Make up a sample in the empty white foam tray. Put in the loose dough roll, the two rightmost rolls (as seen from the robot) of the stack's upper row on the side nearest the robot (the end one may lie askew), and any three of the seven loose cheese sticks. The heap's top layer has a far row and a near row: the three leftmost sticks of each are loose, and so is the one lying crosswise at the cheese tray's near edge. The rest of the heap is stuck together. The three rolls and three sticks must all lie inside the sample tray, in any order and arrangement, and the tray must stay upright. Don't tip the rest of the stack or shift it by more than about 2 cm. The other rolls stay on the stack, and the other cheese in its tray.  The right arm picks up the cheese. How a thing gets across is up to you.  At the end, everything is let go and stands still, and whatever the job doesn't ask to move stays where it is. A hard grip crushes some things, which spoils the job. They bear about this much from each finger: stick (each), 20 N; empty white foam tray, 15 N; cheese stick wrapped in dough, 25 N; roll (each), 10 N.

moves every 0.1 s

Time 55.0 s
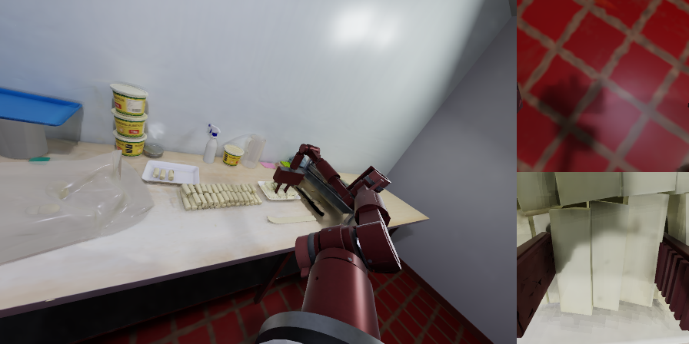C526 R582635470498600505596500529048e621563385 L388741176455587521544501590092e500650118 E436540

R499500500500500500493
R500500500500500500493
R500501500500500500493
R499501500500500500493
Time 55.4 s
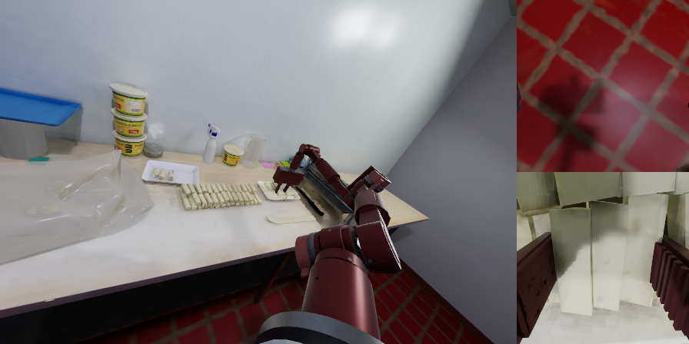C526 R581635470498600505596500530045e621563385 L388741176455587521544501590092e500650118 E436540

R500500500500500500495
R500500500500500500495
R500495498500500500507
R501490496
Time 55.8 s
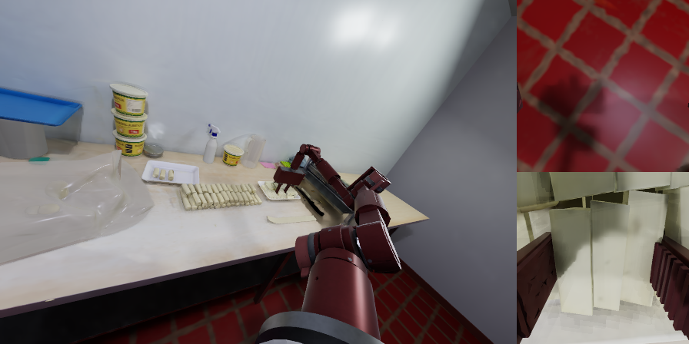C526 R582634470498600505596500529045e621564384 L388741176455587521544501590092e500650118 E436540

R501487498
R500486500
R499485500
R499486500
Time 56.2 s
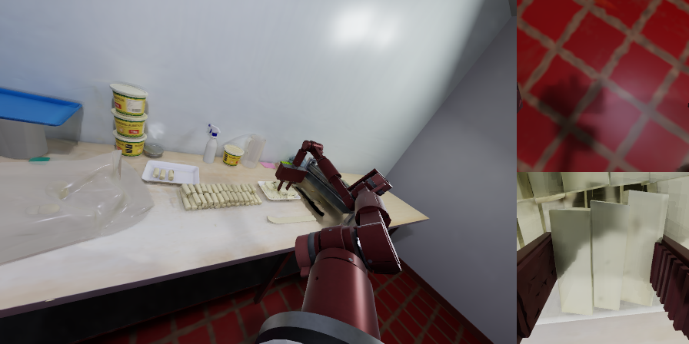C526 R583628469499600504596500529045e621565384 L388741176455587521544501590092e500650118 E436540

R499486500
R500488500
R499494500
R499498500
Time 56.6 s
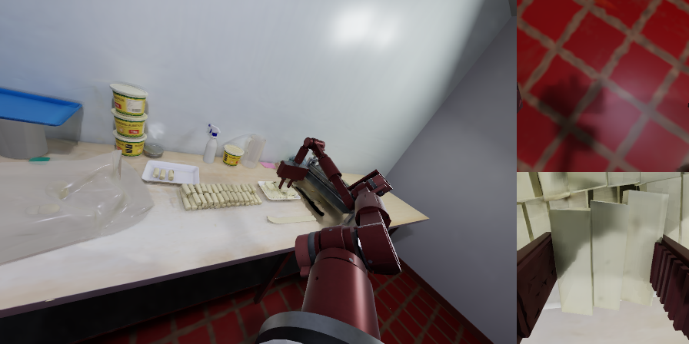C526 R583625469498600504596500529045e621565385 L388741176455587521544501590092e500650118 E436540

hold
hold
R495497503501500500500e498497502
R481488510503500499500e490488508
R461477519505500498500e478476516
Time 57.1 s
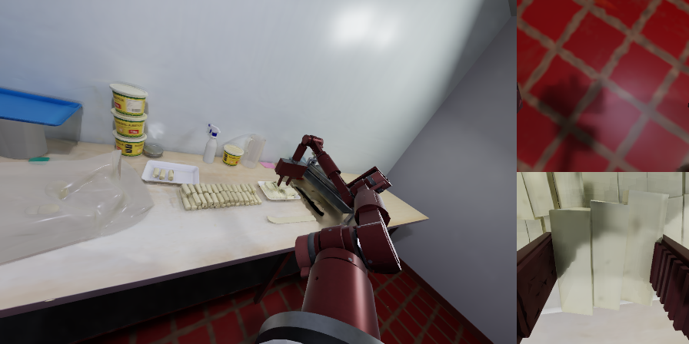C526 R577621472499600508596499528045e617561387 L388741176455587521544501590092e500650118 E436540

R438469524506499498500e464466523
R418469522506499498500e451463526
R397473517507498498500e438461527
R379479508507497499500e427463524
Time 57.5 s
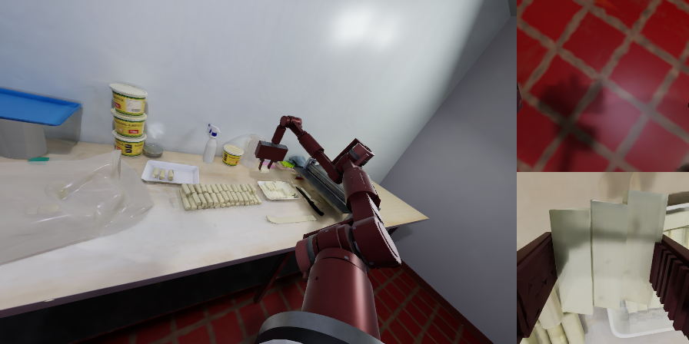C526 R539609479501598518596494528044e595547396 L388741176455587521544501590092e500650118 E436540

R367493494504496500500e417471520
R362507478502495501500e411481514
R364521462500496502500e412490506
R374531450498496502500e416499500
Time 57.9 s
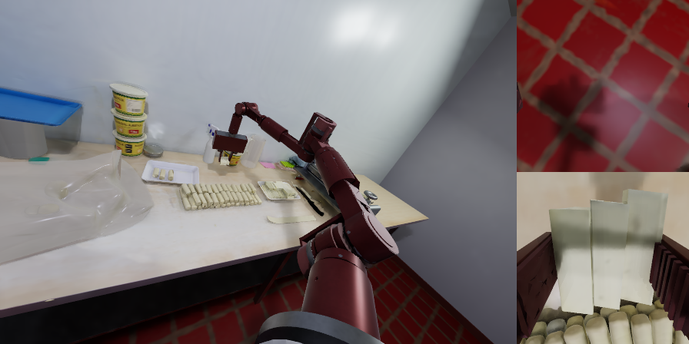C526 R482613466497598519594496533044e560539400 L388741176455587520543501590092e500650118 E436540

R391536444497496502500e425506495
R412536445497497501500e438509492
R437529454497498501500e454509491
R463517471498498501500e474505494
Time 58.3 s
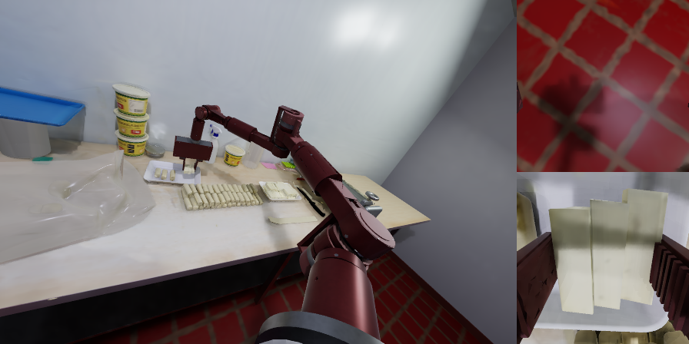C526 R451625446495599515593500536044e537542397 L388741176455587520543501590092e500650118 E436540

R488507489e490502497
R499501498
hold
hold
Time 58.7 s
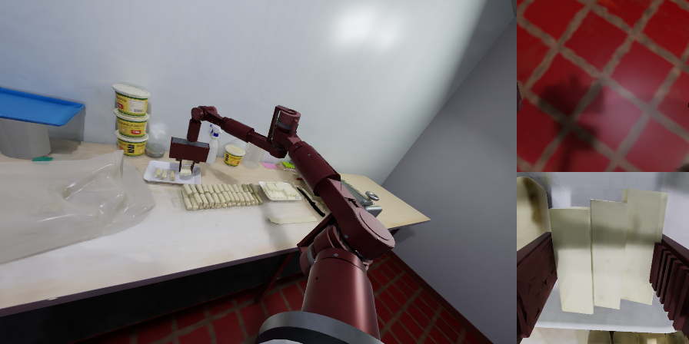C526 R448627443494599514593500537044e535542396 L388741176455587520543501590092e500650118 E436540

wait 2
R500506501
R500512502
R500513502
R500513502
